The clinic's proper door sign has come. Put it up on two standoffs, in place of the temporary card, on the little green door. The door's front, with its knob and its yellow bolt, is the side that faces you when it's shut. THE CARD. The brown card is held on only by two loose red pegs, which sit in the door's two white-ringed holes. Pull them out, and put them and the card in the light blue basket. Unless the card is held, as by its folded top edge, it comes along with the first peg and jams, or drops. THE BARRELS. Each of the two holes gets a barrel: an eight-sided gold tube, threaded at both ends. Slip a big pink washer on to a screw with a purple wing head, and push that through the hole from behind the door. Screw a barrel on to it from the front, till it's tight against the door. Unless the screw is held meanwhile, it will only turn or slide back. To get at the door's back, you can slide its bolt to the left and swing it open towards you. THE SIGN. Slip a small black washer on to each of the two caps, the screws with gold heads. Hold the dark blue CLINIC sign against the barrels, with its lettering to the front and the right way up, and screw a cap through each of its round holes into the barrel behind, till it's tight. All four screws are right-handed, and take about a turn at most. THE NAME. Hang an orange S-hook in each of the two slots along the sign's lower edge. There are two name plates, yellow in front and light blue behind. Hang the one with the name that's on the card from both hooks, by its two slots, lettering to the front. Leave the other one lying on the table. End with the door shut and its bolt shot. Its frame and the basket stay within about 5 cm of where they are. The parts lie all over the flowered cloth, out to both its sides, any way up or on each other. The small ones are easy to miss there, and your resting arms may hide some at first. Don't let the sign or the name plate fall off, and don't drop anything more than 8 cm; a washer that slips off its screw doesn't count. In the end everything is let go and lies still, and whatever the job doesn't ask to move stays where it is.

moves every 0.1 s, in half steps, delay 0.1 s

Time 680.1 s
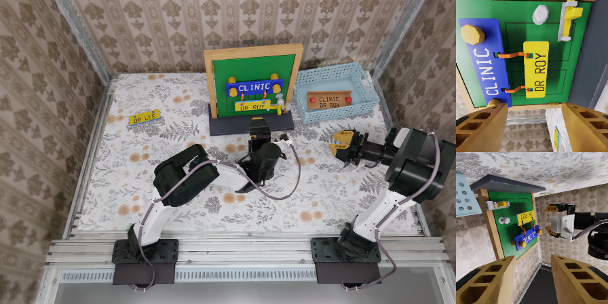C560 R577702376412516544454489412038 L516702393491508599503600493061

L500508500
L500506500
L500506500
L500506500
hold
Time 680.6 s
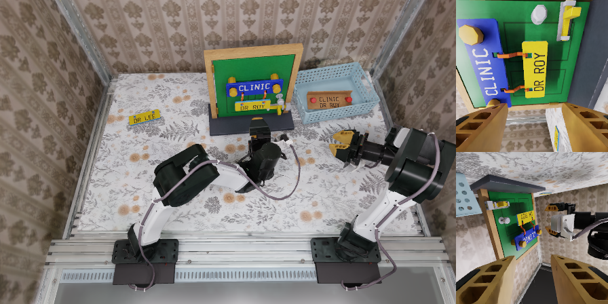C560 R577702376412516544454489412038 L516702392491508599502600492061

hold
hold
hold
hold
hold
